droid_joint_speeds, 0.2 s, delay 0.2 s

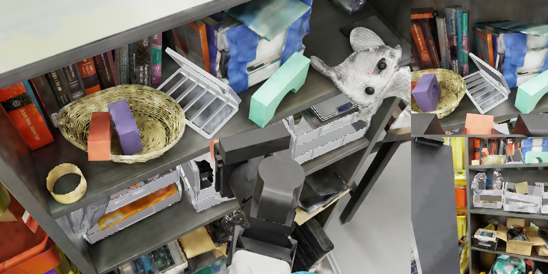R joints -9 109 59 34 -33 -6, 515 9 487, 88 41 -24, 41 -91 -5, 28. Camera 146 0 1134, 53 6 -85, 11 -99 0

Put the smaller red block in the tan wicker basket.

[0.27, 0.19, 0.44, -0.21, -0.11, 0.00, 1.00]
